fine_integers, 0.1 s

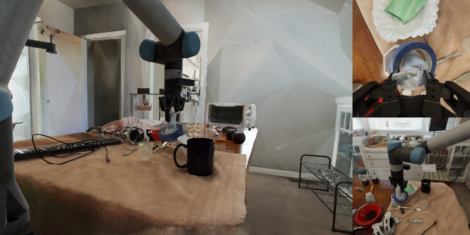R 598 113 135, 0 0 -100, -100 9 0, 40. Camera -11 -417 205, 76 64 -9, 64 -77 3
59764,11270,13496,21173,-23167,-7,4027

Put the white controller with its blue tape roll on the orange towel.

59720,10792,11740,21131,-23173,-47,44
